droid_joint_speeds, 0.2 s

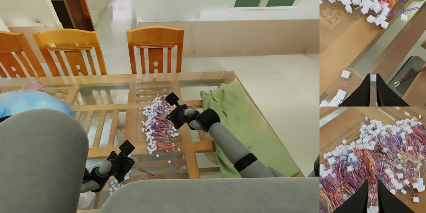R joints 2 17 -27 -109 -6 44 -25, 541 8 79, 53 54 -66, 72 -69 1, 12. L joints -4 73 -54 -114 29 1 -1, 351 173 14, 48 -51 -71, -73 -68 -1, 8. Torso joints 687. Base. Camera 63 58 654, 69 -1 -73, -2 -100 0

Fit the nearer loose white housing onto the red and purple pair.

[0.00, 0.45, -0.16, -0.39, 0.04, 0.03, -0.28, 0.84, 0.00, 0.00, 0.00, 0.00, 0.00, 0.00, 0.00, 0.99, 0.000, 0.000, 0.000, 0.00]
